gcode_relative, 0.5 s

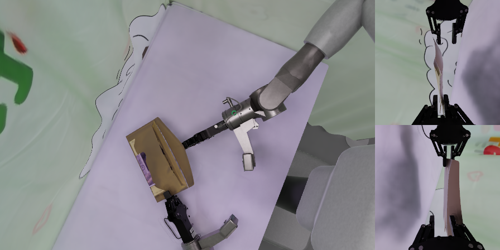R 421 17 132, 60 72 -35, 22 27 94, 29. L 408 159 116, 77 -64 1, -21 -27 -94, 11. Camera 390 68 939, 6 -13 -99, -91 -40 0

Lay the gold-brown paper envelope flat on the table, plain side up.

T1 G91 G1 X22.3 Y25.9 Z-3.8 A0.0 B0.2 C0.0 S55.1
T2 G91 G1 X0.0 Y0.3 Z-0.3 A0.0 B0.0 C0.0 S0.0
